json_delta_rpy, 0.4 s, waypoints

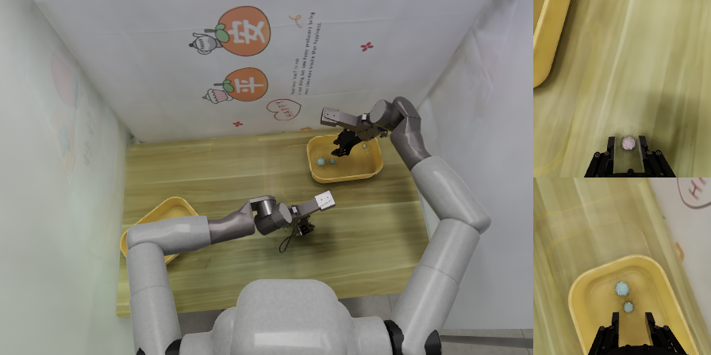R 574 -238 118, 13 39 -91, 95 -32 0, 33. L 357 -127 33, 14 -48 -87, -97 -26 -1, 30. Camera 43 16 1201, 38 -2 -92, -8 -100 -2

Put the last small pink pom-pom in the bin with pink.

{"right": {"position": {"x": 0.1, "y": -0.3, "z": -0.1}, "rotation": {"roll": -0.1, "pitch": 0.0, "yaw": 0.0}, "grip": 0.47}, "left": {"position": {"x": -2.3, "y": 0.8, "z": -17.3}, "rotation": {"roll": 0.0, "pitch": 0.4, "yaw": 0.5}, "grip": 0.00}}
